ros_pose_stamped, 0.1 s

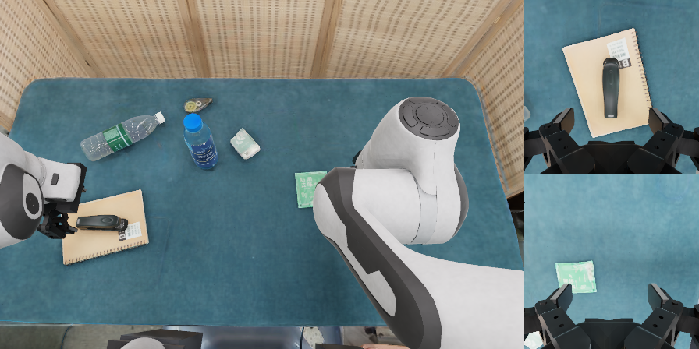R 380 -184 205, 1 0 -100, -100 -9 -1, 85. L 322 422 153, 0 0 -100, -100 -8 0, 85. Camera 147 -10 879, 37 4 -93, 8 -100 0
right_pose: {position: {x: 0.3796, y: -0.1843, z: 0.2053}, orientation: {x: -0.737, y: 0.676, z: -0.002, w: 0.004}}
right_gripper: {position: 0.0848}
left_pose: {position: {x: 0.3221, y: 0.4216, z: 0.1528}, orientation: {x: 0.734, y: -0.679, z: -0.001, w: 0.001}}
left_gripper: {position: 0.0846}

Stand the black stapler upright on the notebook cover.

finished: true
